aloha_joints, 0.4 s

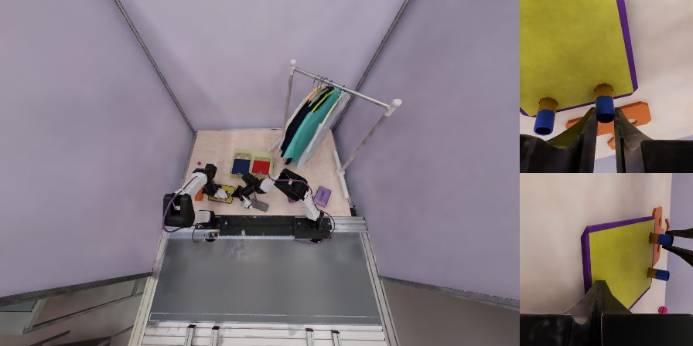R joints 59 126 67 16 -49 -107, 172 189 19, -41 80 -44, 11 52 85, 0. L joints -4 75 42 -63 -2 107, 177 336 48, -11 5 -99, -93 36 12, 16. Camera -164 -15 962, 47 3 -88, 1 -100 -3
[-0.063, 1.316, 0.726, -1.093, -0.040, 1.876, 0.17, 1.028, 2.201, 1.163, 0.280, -0.855, -1.860, 0.00]

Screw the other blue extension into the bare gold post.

[-0.064, 1.324, 0.725, -1.090, -0.041, 1.878, 0.44, 1.031, 2.205, 1.160, 0.263, -0.842, -1.853, 0.00]
